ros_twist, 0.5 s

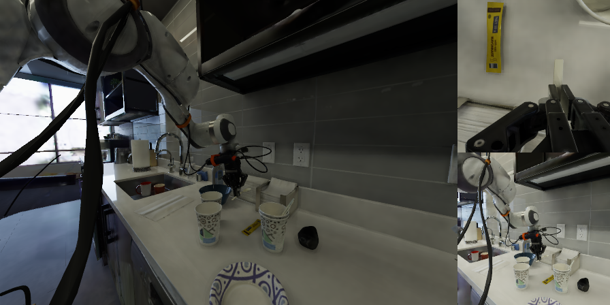R 670 30 96, 2 -19 -98, -8 98 -19, 10. Camera 186 -359 340, 74 67 -10, 67 -74 0

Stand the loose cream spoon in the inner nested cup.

twist: {linear: {x: -0.001, y: -0.004, z: 0.127}, angular: {x: -0.45, y: 0.19, z: 0.51}}
gripper: {position: 0.000}
